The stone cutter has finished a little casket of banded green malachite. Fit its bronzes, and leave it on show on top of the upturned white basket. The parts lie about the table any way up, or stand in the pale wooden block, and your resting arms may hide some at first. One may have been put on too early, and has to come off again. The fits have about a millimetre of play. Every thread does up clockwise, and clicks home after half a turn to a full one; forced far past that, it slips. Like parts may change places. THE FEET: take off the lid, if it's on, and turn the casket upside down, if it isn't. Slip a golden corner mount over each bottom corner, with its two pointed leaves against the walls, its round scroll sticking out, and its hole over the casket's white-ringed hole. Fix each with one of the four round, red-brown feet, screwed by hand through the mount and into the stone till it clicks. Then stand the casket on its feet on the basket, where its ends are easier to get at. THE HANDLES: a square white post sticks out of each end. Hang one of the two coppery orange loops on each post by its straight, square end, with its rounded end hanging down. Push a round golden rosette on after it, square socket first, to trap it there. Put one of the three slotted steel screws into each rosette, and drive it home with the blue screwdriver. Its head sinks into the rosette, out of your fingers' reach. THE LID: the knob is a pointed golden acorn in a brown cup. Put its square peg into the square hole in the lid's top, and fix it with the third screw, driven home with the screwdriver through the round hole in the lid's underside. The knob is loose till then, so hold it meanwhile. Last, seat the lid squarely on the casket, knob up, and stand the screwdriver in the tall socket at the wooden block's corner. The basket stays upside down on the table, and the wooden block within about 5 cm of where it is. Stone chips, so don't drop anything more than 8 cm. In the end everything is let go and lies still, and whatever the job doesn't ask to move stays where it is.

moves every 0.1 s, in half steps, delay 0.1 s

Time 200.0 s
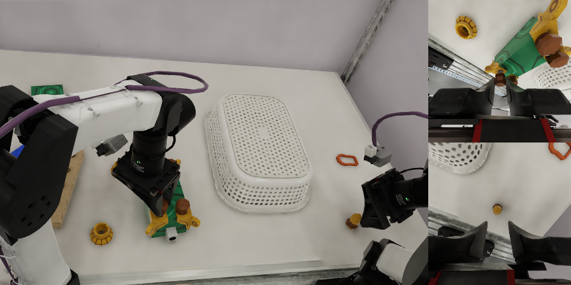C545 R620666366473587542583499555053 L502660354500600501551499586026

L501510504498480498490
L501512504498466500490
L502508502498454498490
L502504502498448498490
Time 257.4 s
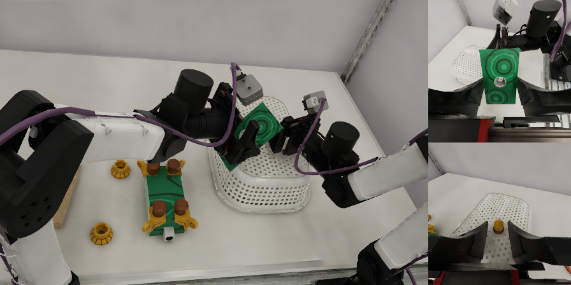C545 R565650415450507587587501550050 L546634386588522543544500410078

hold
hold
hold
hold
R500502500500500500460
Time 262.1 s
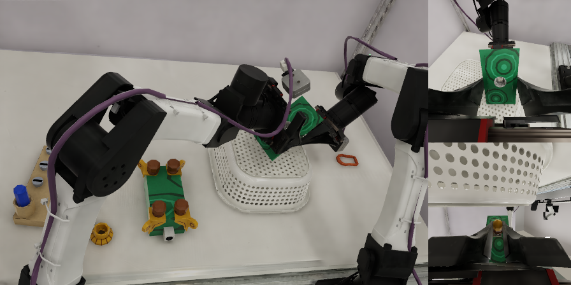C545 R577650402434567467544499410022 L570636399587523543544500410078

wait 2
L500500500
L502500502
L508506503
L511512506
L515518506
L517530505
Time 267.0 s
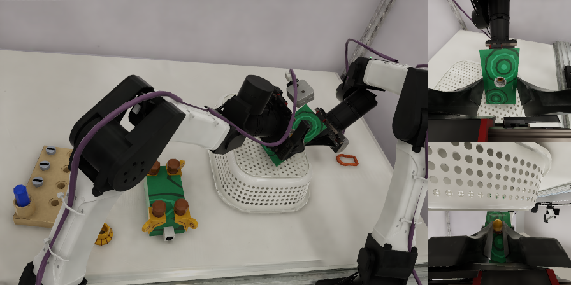C545 R578653403434569469543501410022 L575643401588523542544500410078

R495510493 L496514497
R495508493 L494510497
R495506493 L494508497
R495504493 L494508497
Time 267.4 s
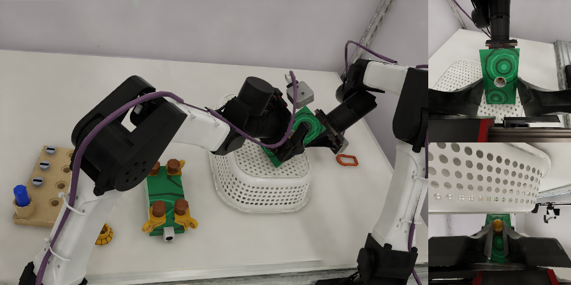C545 R578654403434569470543502410022 L575644401588524542543499410078

R495504493 L494508497502500498514
R495504495 L494506497502500498514
R495502495 L494506497500500500513
L493518495
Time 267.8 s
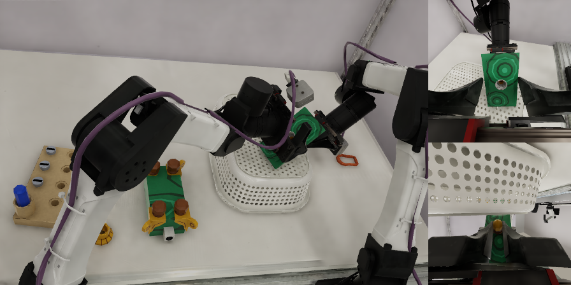C545 R577654402435569469544501410022 L576641402588518543543502410090

L489528492493500509500
L489528492491500509500
L491524493493500507500
L493516495493500507500
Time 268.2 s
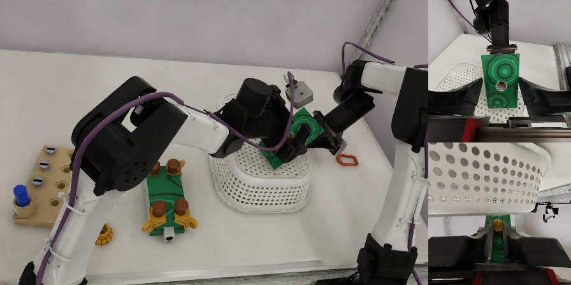C545 R577654402435569468544500410022 L576643401588520543543501410090

L494512497495500505500
R501502504 L496506497
R501502504
R501500504 L500494502
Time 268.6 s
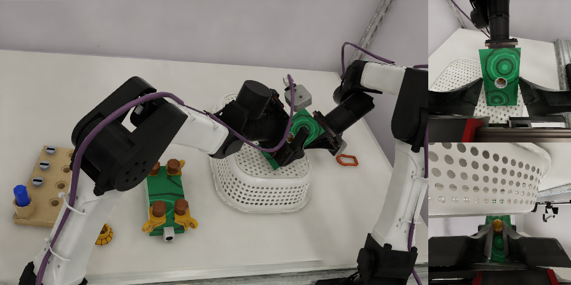C545 R577655402435568467545500410022 L575646400588524542543499410090

R501498504 L500492502
R499498504 L500490502
R499498504 L500490502
R499498504 L500490502
R499498504 L500490502
L500490502
L502492502
L502492502
L502492502
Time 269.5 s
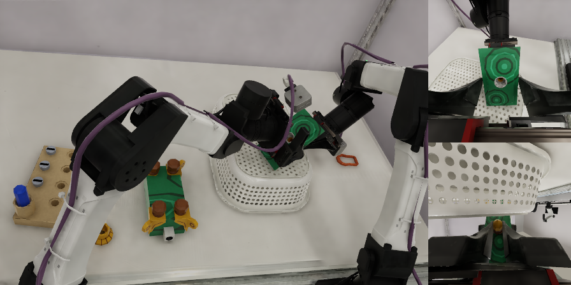C545 R577655402435568468545500410022 L575646400588524542543499410090

L502492502
L502492502
L500494498
L496496497500500500500
L493494493
L487490492498500502500
L482486485
L474486482
L466484474495502505500
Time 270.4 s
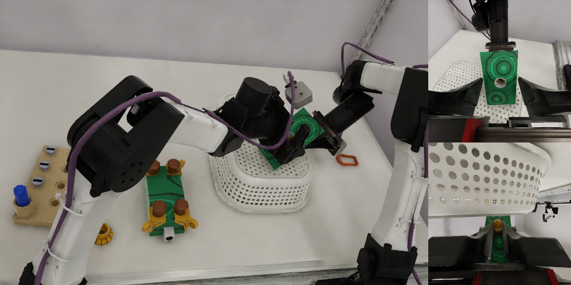C545 R577655402435568468545500410022 L574642399588522542543500410090

L458482473495502505500
L459488475495502507500
L464496482495500507500
L458526483488500514500
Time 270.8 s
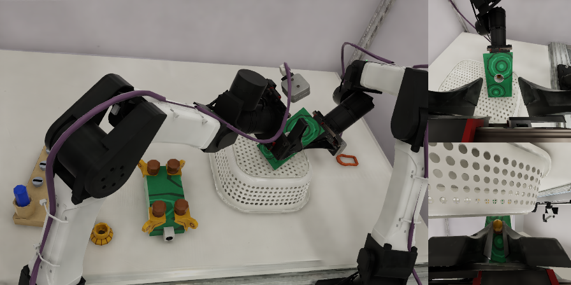C545 R577655402435568468545500410022 L569634397588521543544500410090

L446556481478500523500
L400578478466496535496
L362584474459492544500
L330576471456490550492
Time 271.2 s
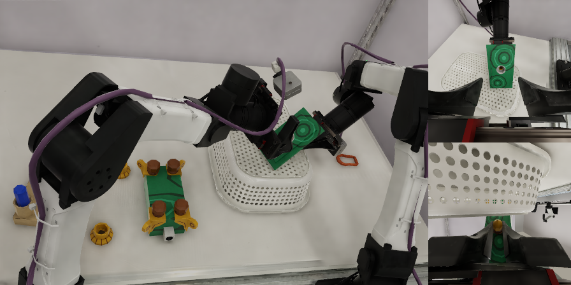C545 R577655402435568468545500410022 L561638396585532543546497411088

L319568468454490551495
L319570464452490551492
L320574460450492551495
L324566460450492549493
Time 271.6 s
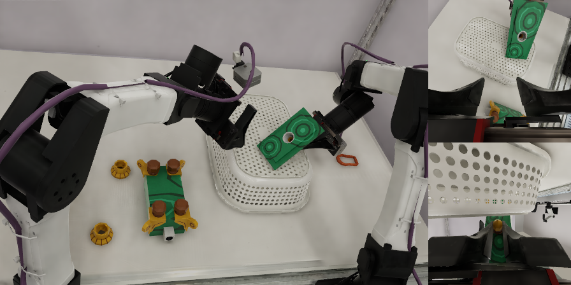C545 R577655402435568468545500410022 L535643396571555544557493418080

L326550463452492547500
L327538465454492546493
L327536465456492546495
L325540465454492546492
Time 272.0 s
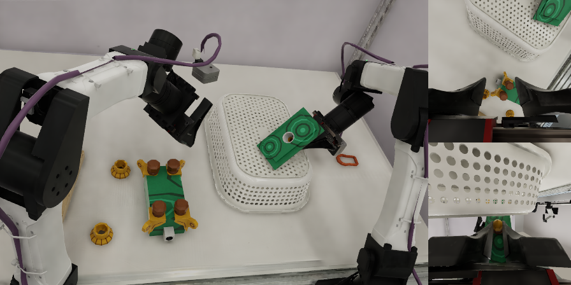C545 R577655402435568468544500410022 L508647396554575538566491425072

L323550466450490547495
L323558466446488548492
L323562464444488548495
L322558462444488548493
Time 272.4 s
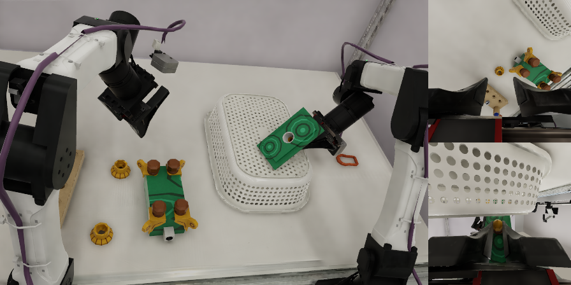C545 R577655402435568468544500410022 L482649397534589531575495434064

L322552462444488546500
L327550469449486543493
L332548474449486541495
L370560480459490530495
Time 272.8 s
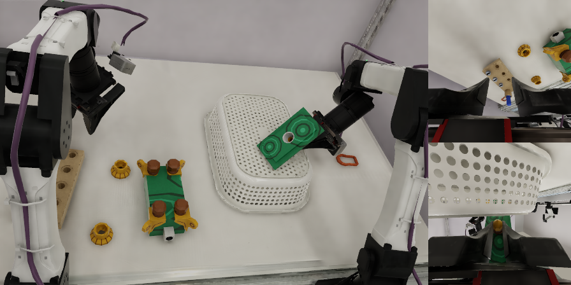C545 R577655402435568468544500410022 L452654398509598516584502445055

L405568487467492519500
L453568476472498508500
L484562475478500501500
L497546477482502499500
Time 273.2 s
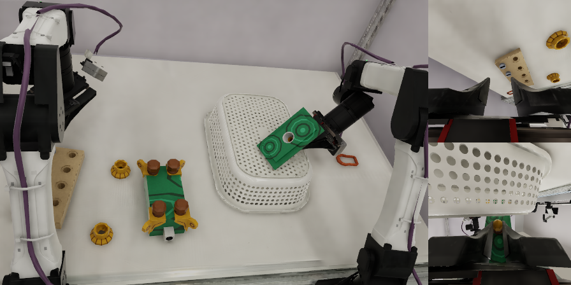C545 R577655402435568468544500410022 L441660398501600508586504449053

L499540478482502497500
L501536478482502497500
L501534478484502498500
L499534478484502498500
L501534478484502498500
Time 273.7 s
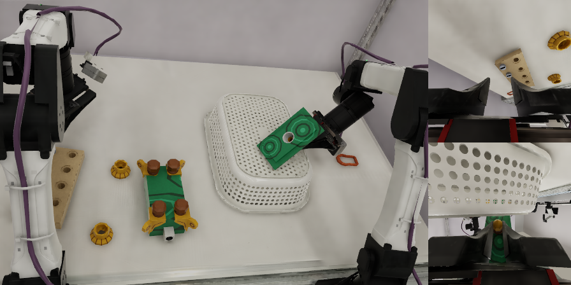C545 R577655402435568468544500410022 L441661398501600508586504449053

L501532478484502498500
L501524482486502498500
L500512486490502498500
L500500490
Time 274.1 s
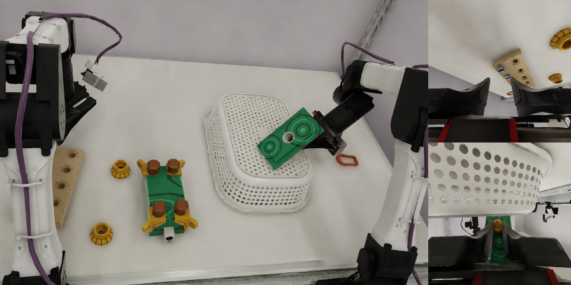C545 R577655402435568468544500410022 L441666396502600502585500448053

L499496492
L499494494
L501496496
L500496498
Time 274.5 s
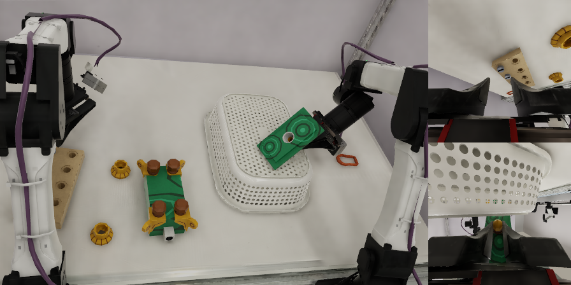C545 R577655402435568468544500410022 L441666395502600501585499447053

L500496500
L500496502
L500496502
L500496502
L500496502
L500496502
L500496502
L500496502
L497500506504512503500
L495504507504526503500
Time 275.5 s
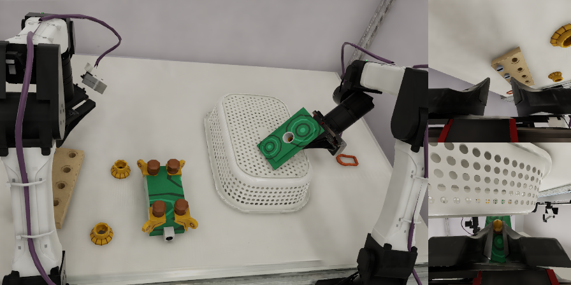C545 R577655402435568468544500410022 L441666395502600500585499447053

L495514505504542503500
L496522501501552504500
L499528504504540503500
L500526510508526503500
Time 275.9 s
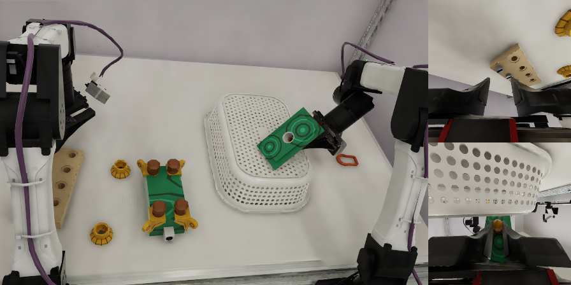C545 R577655402435568468544500410022 L440670392502600496574496433053

L500522514510512504500
L502520514510506504500
L502514512508504501500
L505510509506502501500
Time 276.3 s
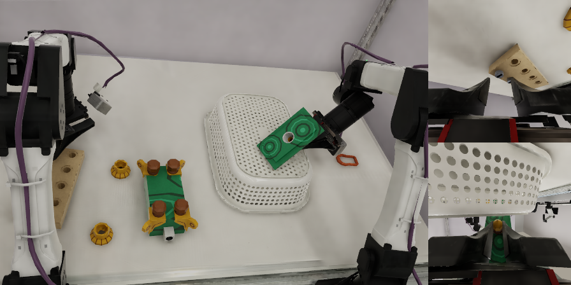C545 R577655402435568468544500410022 L440674392501600496571496430053

L505504509506502501500
L505502507
L505502509
L505500509
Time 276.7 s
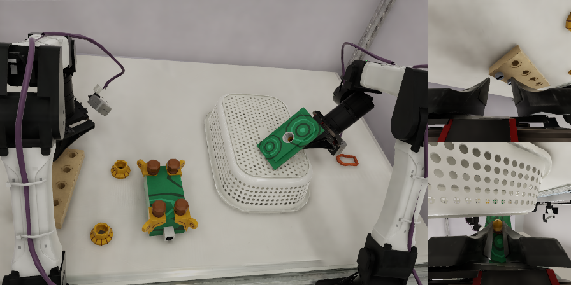C545 R577655402435568468544500410022 L440675392501600496571496429053

L505500509
L505500509
L505498507
L503496507
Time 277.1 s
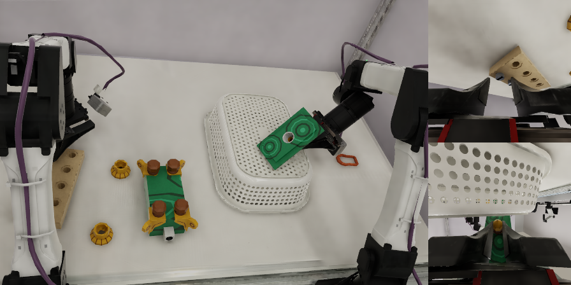C545 R577655402435568468544500410022 L439675393501600497571497429053

L503496505
L504494503
L504494501
L502496500
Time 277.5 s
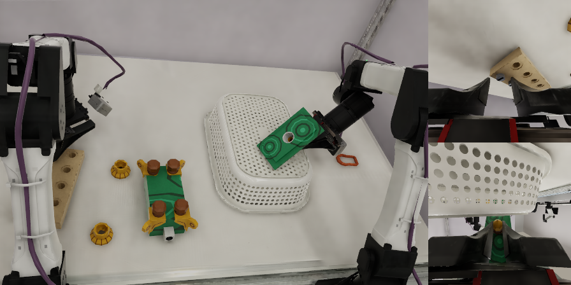C545 R577655402435568468544500410022 L440675393501600499571498429053

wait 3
L502502502498502500500
L505500505498504502500
L503500505
L503500505
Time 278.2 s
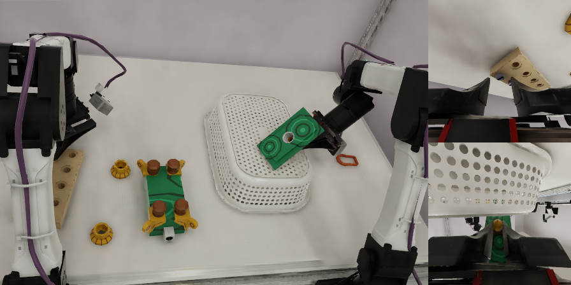C545 R577655402435568468544500410022 L440675393501600499570499428053

L499500504
L497500504
L497500504
L497500504
L499502504
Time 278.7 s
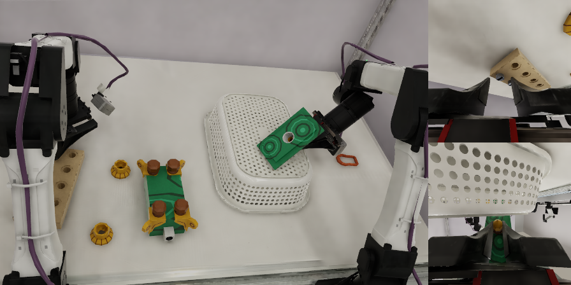C545 R577655402435568468544500410022 L441674394500600500569500428053

hold
L500506498
L501506496
L501508496
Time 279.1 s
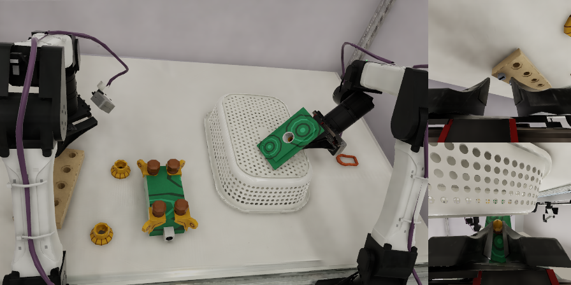C545 R577655402435568468544500410022 L440674395500600501569501428053

L501508496
L501506496
hold
hold
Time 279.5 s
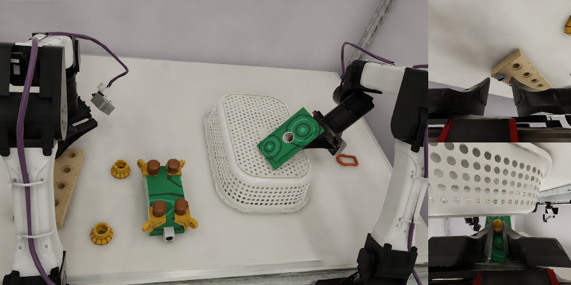C545 R577655402435568468544500410022 L440675394500600499569499428053

hold
L502502498
L505502497
L505502497
L503502496
L503502496
L503502496
L503502496
L503502496
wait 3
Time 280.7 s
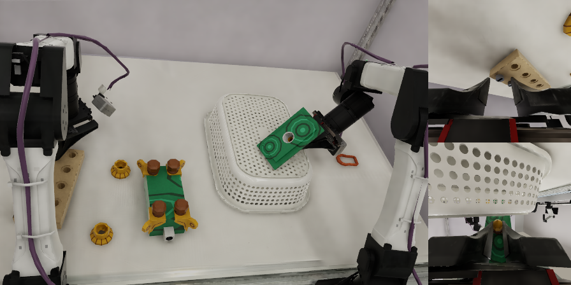C545 R577655402435568468544500410022 L441675394500600498569498427053

hold
hold
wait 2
L500498502500500500460
L500498502500500500460
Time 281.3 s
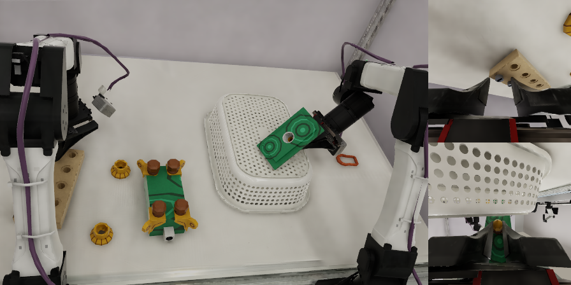C545 R577655402435568468544500410022 L441675393500600498569498427042

L500498502500500500460
L500498502500500500480
L500498502502500500481
L499498504502500500481
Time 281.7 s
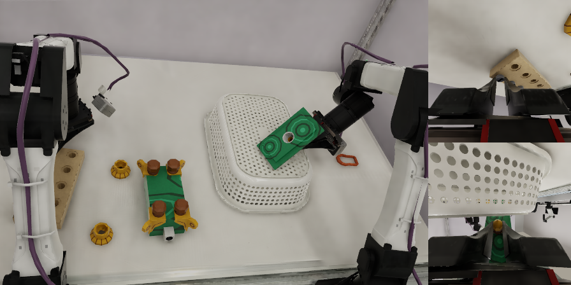C545 R577655402435568468544500410022 L441675394500600498569499427020

L501486494498500500490
L505474483492498499490
L515448480491490495490
L528424476489484490490
L572410479491466482490
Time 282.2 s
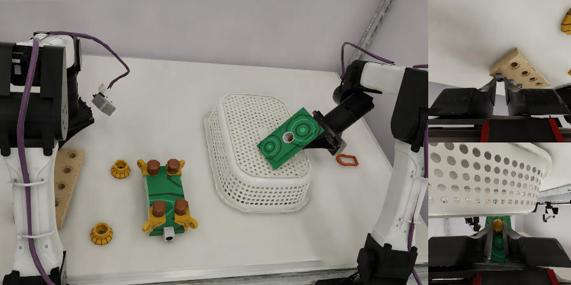C545 R577655402435568468544500410022 L441671393500600496570497429020

L617412480490454472490
L656414484491444466490
L676416489492438460490
L679418494492434458490
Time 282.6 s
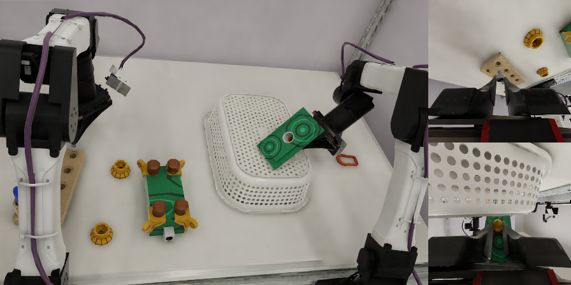C545 R577655402435568468544500410022 L460660394512599496581488443020

L679420498492432458490
L676420501492432458490
L677420505493432456490
L679420508493432456490
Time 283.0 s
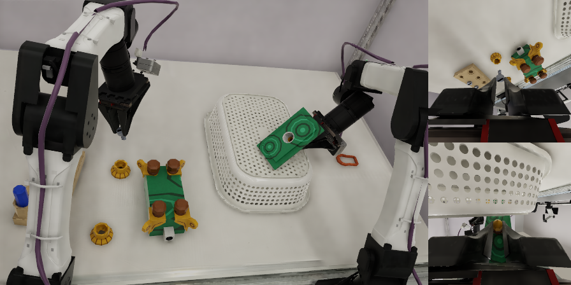C545 R577655402435568468544500410022 L483652395527596500590475464020

L678418514493432454490
L678412524497432453490
L681406534503432452490
L684406543508432449490
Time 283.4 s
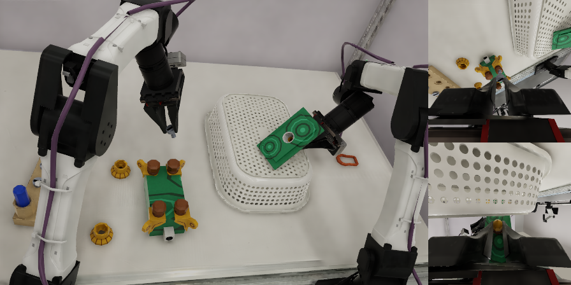C545 R577655402435568468544500410022 L508644394541591504591460492020

L687408547510432447490
L689418548511432445490
L688432543509432443490
L677456534504438448490
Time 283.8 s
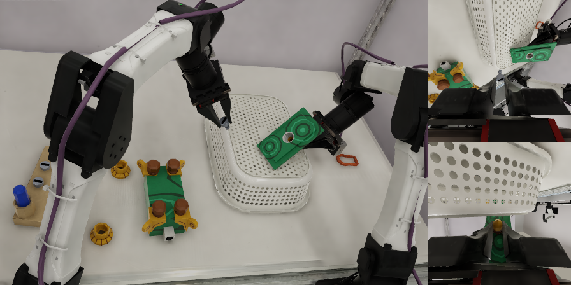C545 R577655402435568468544500410022 L539635396555581520579441519020

L669466530503442452490
L634482533508460465490
L604502534508474475490
L563522536506486485490
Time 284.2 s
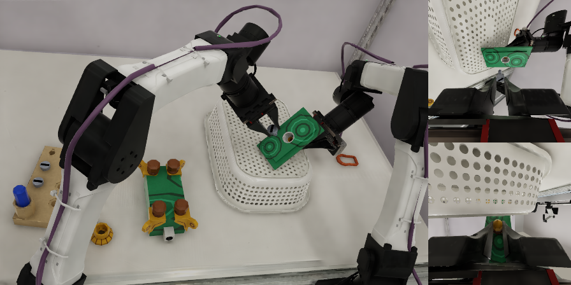C545 R577655402435568468544500410022 L561633394563572530564431532020

L537544534503492494490
L519540531502494498490
L514526525
L513514520505498497490
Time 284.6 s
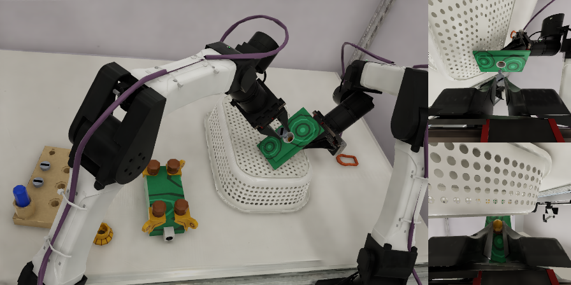C545 R577655402435568468544500410022 L564637396562572531563431535020

L513510520505498497490
L513510518505498497490
L511510518
L508506513
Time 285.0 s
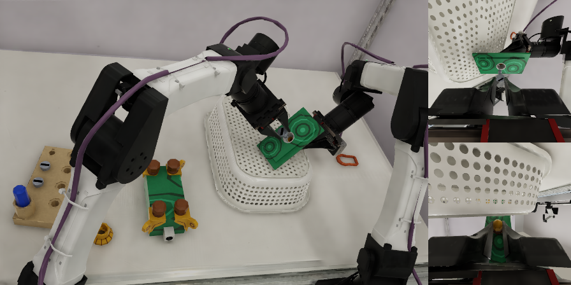C545 R577655402435568468544500410022 L565638397562572532563430535020

L505500507
L502496502
L500496500
hold
